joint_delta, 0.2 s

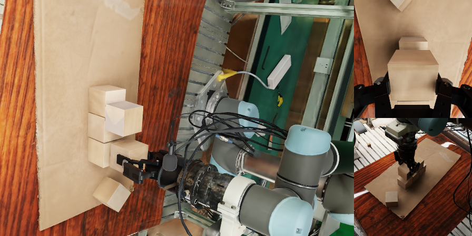R joints -1 -84 97 -101 -90 -100, 521 105 125, 1 0 -100, 98 18 1, 62. Camera 1077 -87 622, -81 11 -57, -58 -20 79

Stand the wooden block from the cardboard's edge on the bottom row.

R499502501497499498461
